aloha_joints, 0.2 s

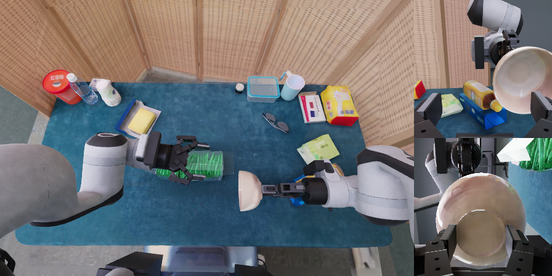R joints -3 11 -24 -143 60 77 -114, 350 -175 234, -9 99 -9, 0 -9 -100, 46. L joints -5 10 7 -144 -88 89 109, 412 6 247, -2 -100 -2, -100 2 1, 82. Camera 252 -10 841, 37 3 -93, 11 -99 1
[-0.091, 0.177, 0.118, -2.516, -1.537, 1.547, 1.897, 0.96, -0.050, 0.184, -0.425, -2.500, 1.053, 1.345, -1.982, 0.54]

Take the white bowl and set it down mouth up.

[-0.097, 0.209, 0.108, -2.489, -1.494, 1.516, 1.906, 0.96, -0.047, 0.195, -0.408, -2.509, 1.085, 1.293, -1.994, 0.07]
